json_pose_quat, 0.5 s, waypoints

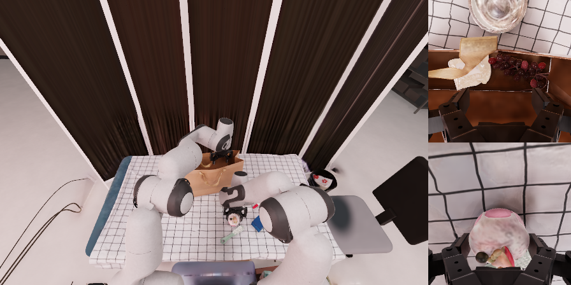R 367 -105 31, -35 3 -93, -9 -100 0, 67. L 646 -17 227, -1 4 -100, 24 -97 -4, 72. Camera -77 41 1129, 70 -1 -71, 1 -100 3
{"right": {"position": [0.367, -0.105, 0.031], "rotation": [0.009, -0.982, 0.045, 0.181], "gripper": 0.067}, "left": {"position": [0.646, -0.017, 0.227], "rotation": [0.021, -0.993, -0.118, 0.001], "gripper": 0.072}}

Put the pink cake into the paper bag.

{"right": {"position": [0.392, -0.103, 0.103], "rotation": [0.009, -0.983, 0.041, 0.178], "gripper": 0.027}, "left": {"position": [0.602, 0.028, 0.312], "rotation": [0.016, -0.998, -0.062, 0.005]}}
